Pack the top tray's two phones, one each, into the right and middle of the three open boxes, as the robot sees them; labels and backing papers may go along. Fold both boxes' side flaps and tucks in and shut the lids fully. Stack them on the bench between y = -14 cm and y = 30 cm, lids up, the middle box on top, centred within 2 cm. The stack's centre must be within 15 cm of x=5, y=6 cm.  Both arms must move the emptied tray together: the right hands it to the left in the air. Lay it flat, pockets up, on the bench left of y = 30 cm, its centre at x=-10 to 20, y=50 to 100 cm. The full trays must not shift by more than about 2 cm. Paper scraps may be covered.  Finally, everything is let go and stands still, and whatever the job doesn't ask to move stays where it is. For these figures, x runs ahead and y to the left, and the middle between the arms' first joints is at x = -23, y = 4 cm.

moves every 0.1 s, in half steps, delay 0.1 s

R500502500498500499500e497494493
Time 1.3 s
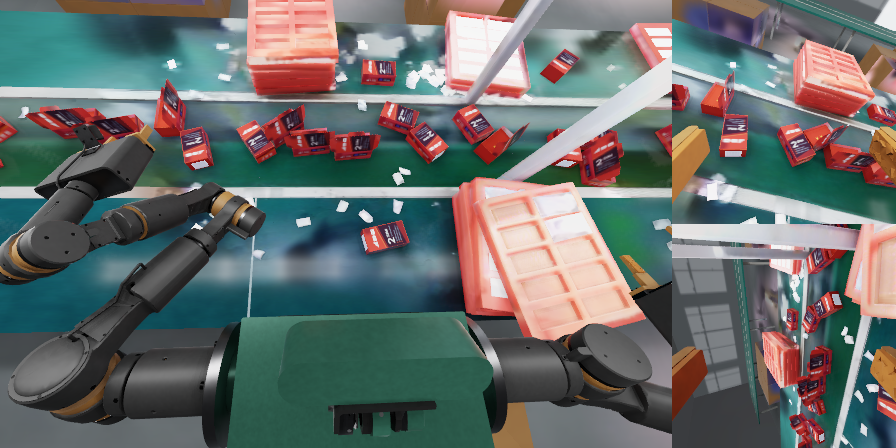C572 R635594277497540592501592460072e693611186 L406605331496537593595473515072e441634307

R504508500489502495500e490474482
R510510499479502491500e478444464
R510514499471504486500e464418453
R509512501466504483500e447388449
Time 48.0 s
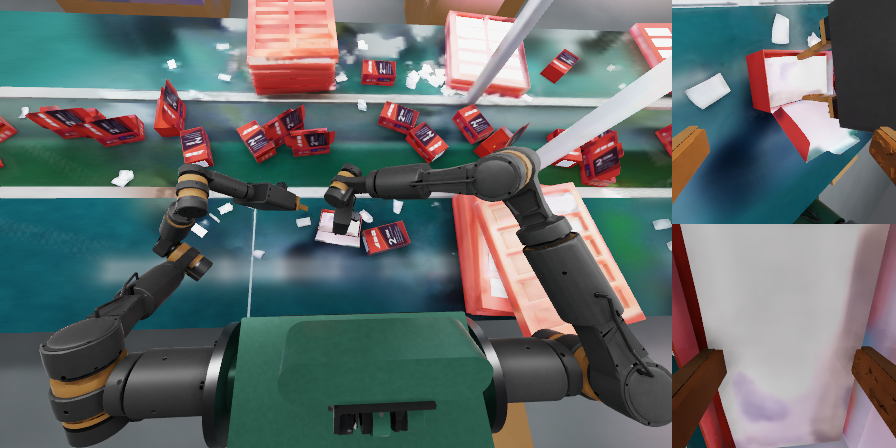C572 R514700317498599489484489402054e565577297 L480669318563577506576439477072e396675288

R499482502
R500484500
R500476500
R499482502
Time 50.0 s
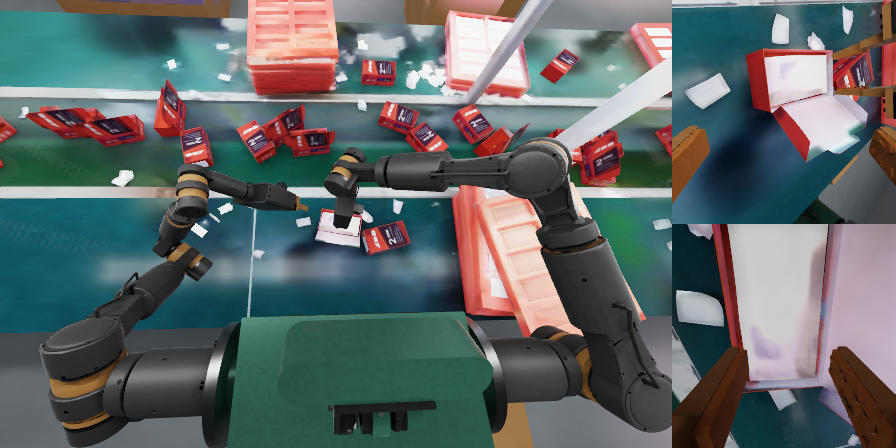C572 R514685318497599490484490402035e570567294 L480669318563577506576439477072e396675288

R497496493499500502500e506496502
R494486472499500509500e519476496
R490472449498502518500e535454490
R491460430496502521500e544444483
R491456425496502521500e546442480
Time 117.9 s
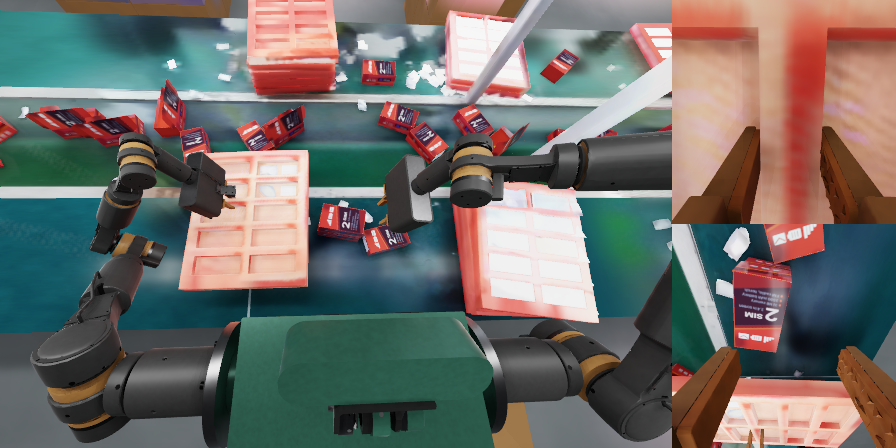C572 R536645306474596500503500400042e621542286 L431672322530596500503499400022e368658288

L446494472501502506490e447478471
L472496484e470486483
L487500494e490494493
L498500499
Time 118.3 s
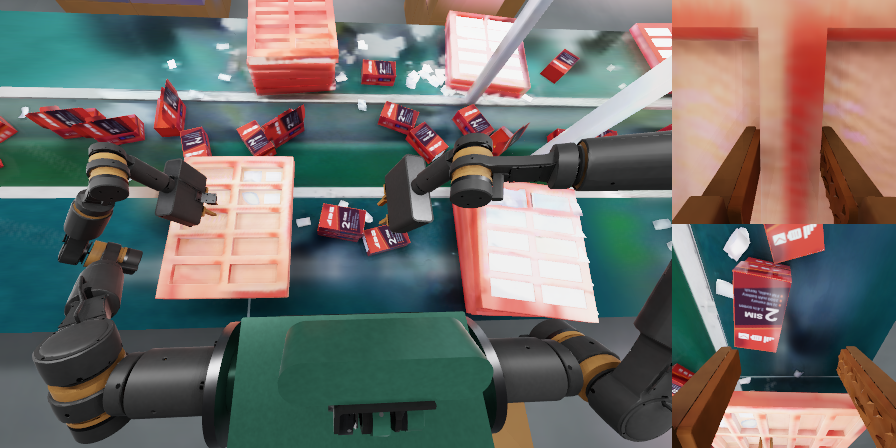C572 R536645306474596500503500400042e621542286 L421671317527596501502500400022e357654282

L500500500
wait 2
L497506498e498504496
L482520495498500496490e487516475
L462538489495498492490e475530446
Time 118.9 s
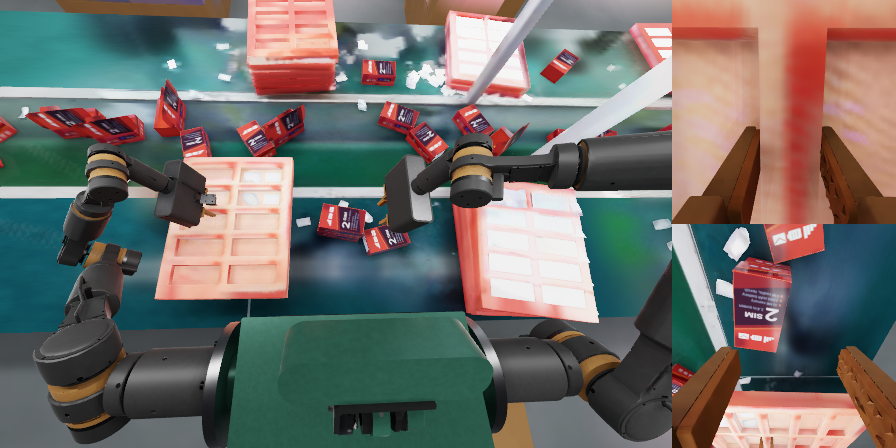C572 R536645306474596500503500400042e621542286 L420672316528596501502500400022e356656279

L441554481495494492490e466540423
L426566471495494492490e460540400
L411572464494496494490e456532388
L400570456497496498490e457520382
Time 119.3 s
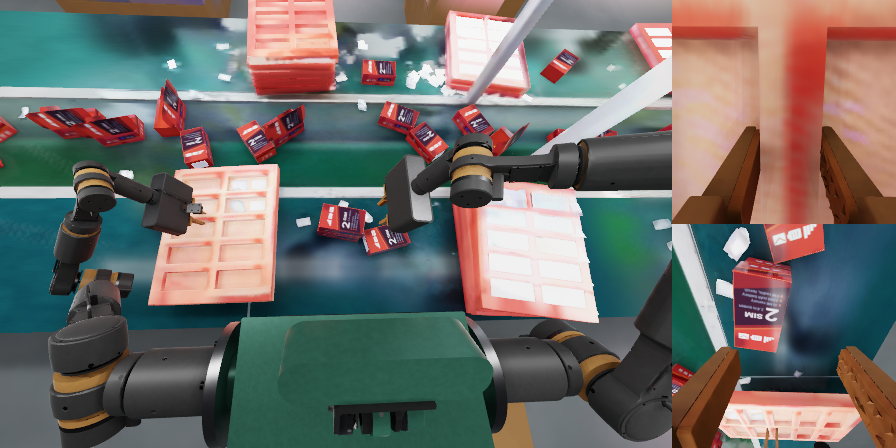C572 R536645306474596500503500400042e621542286 L407684312534594500504498400022e349663262

L394562450501496503490e460506381
L396552447500500507490e464494391
L407540449501502510490e470484407
L421528456502502511490e475480424
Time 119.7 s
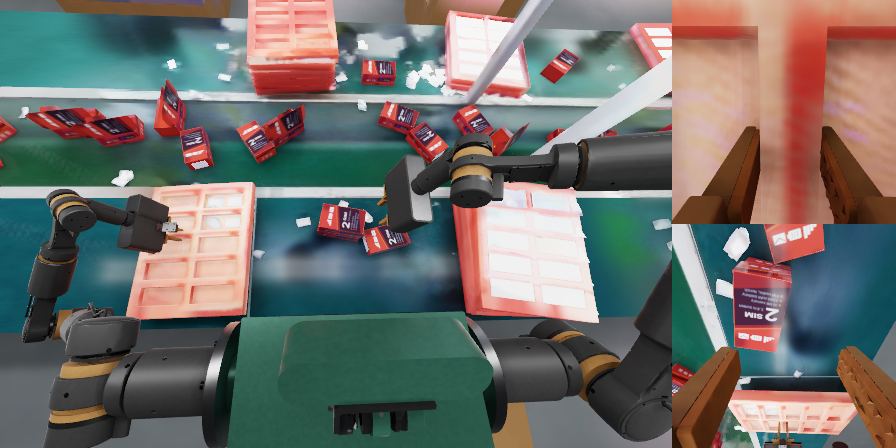C572 R536645306474596500503500400042e621542286 L385696303531595501504499400022e341664239

L441520466502504508490e483480446
L465510480500504504490e489486469
L487504491e497494491
hold
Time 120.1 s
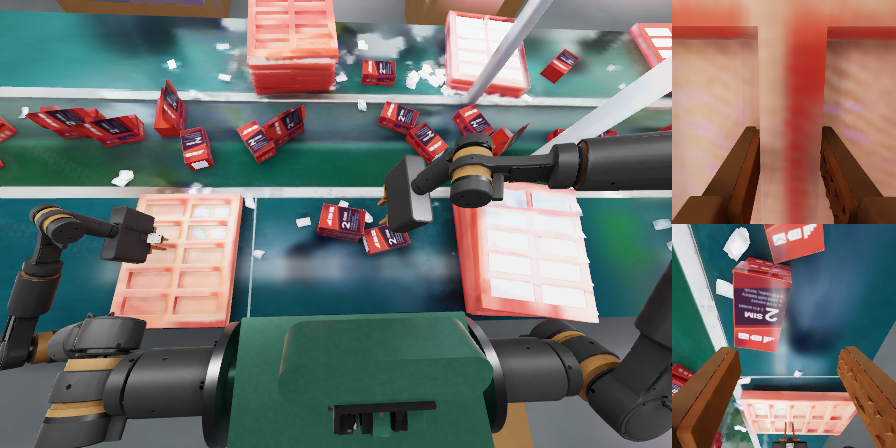C572 R536645306474596500503500400042e621542286 L374699297527596501502501400022e338661228

hold
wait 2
L500510500
L500520500
L501522498
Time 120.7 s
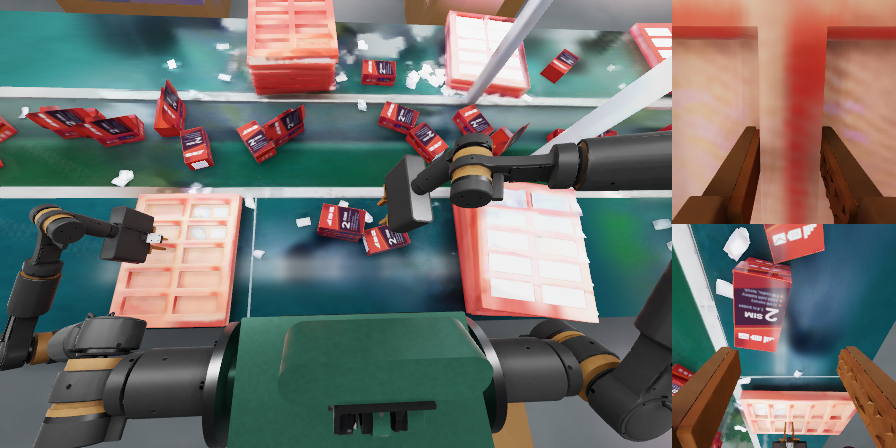C572 R536645306474596500503500400042e621542286 L373700297526597502502501400022e338661228

L501520498
L500514500
L500508500
L500504500500500500523
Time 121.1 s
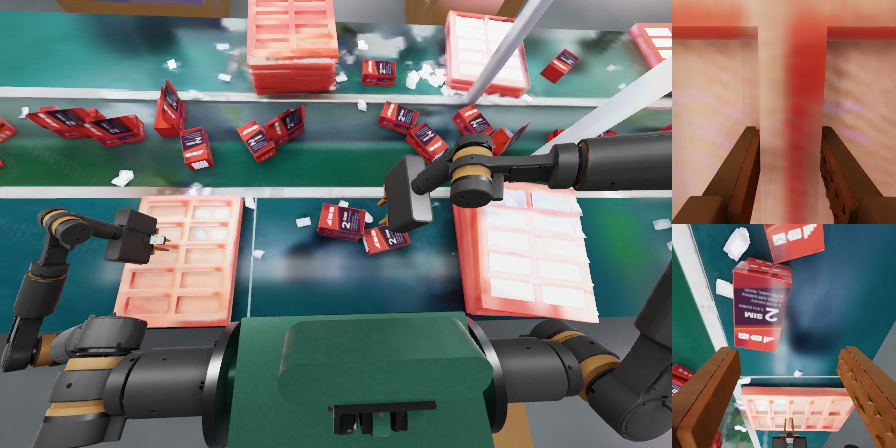C572 R536645306474596500503500400042e621542286 L373704297526597502502501400022e338662226

L500502500500500500523
L501488498500500500518
L501476498500500500506
L500486500
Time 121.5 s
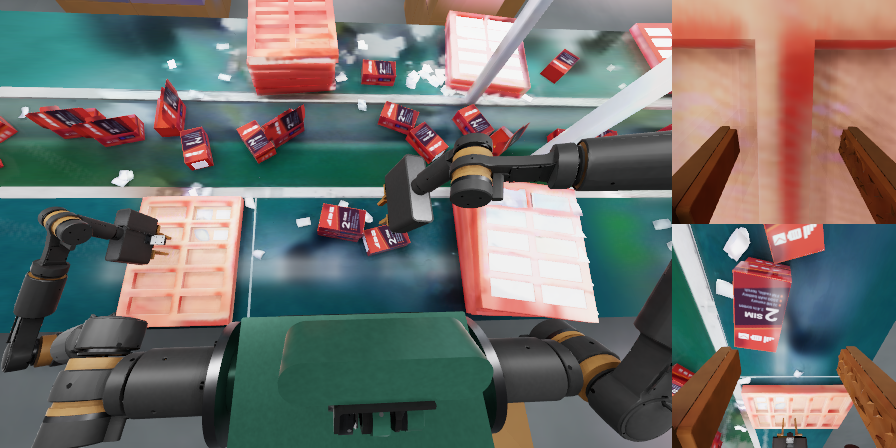C572 R536645306474596500503500400042e621542286 L374703297527596501502500400045e338662227

L499484502
L500476500
L499484502
L499484502
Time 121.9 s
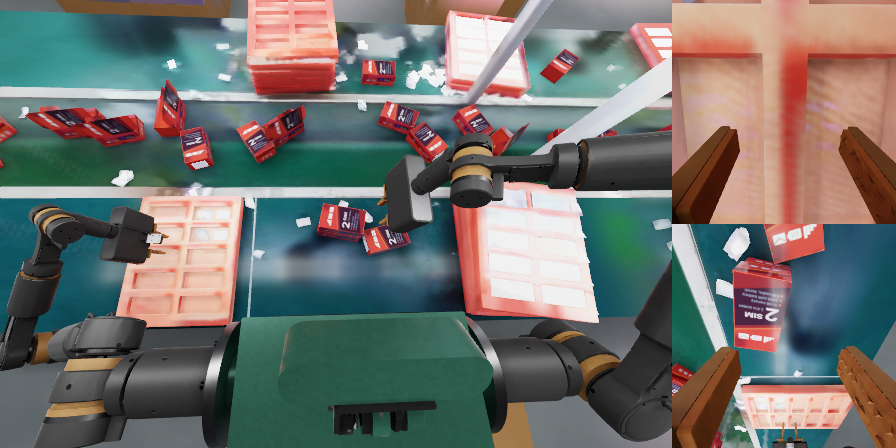C572 R536645306474596500503500400042e621542286 L374699297527596501502501400045e337660228

L500476500
L499484502
L499484502
L500476500
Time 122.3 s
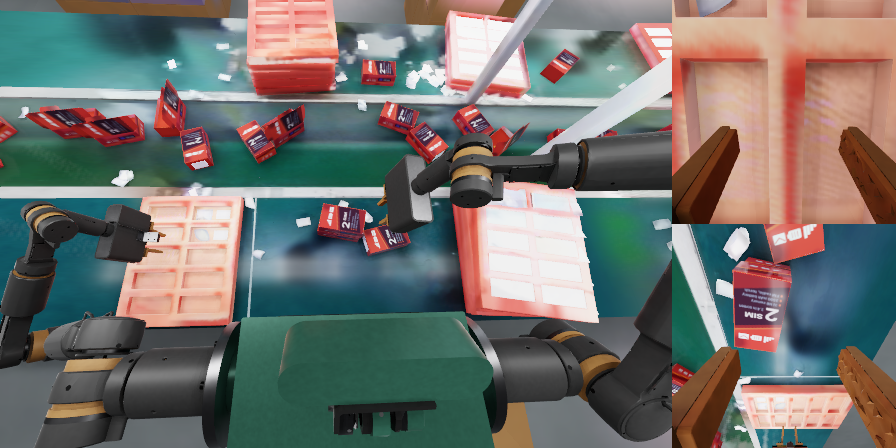C572 R536645306474596500503500400042e621542286 L374695297527596501502501400045e337659229

L499484502
hold
hold
hold
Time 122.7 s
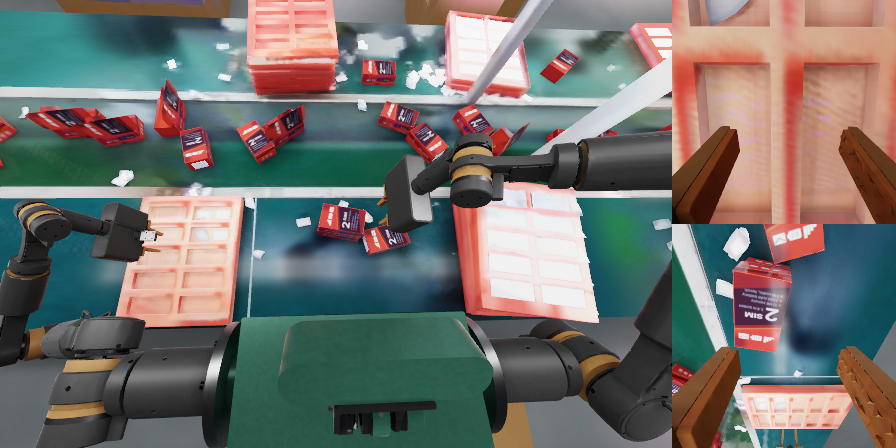C572 R536645306474596500503500400042e621542286 L374693297527596501502501400045e336658230

hold
hold
hold
hold
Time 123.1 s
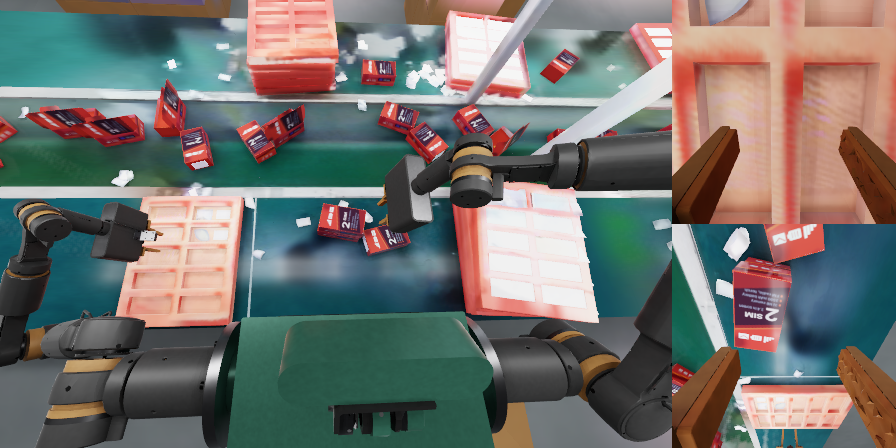C572 R536645306474596500503500400042e621542286 L374693297527596501502501400045e336658230

hold
hold
hold
hold
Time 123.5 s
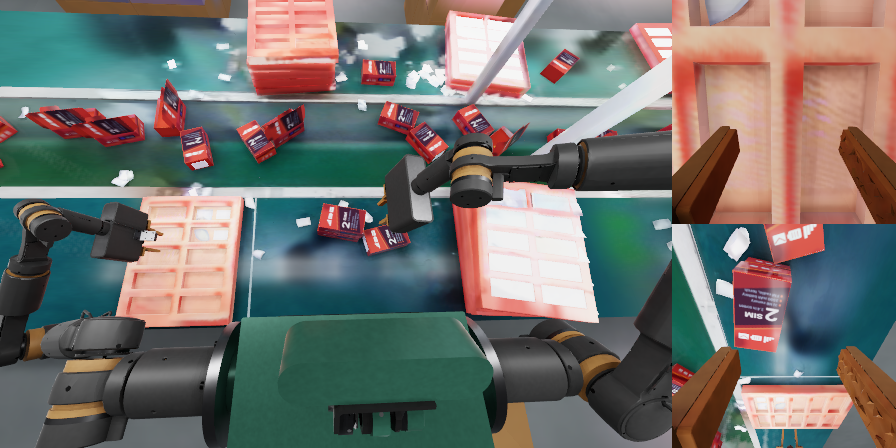C572 R536645306474596500503500400042e621542286 L374693297527596501502501400045e336658230

hold
hold
hold
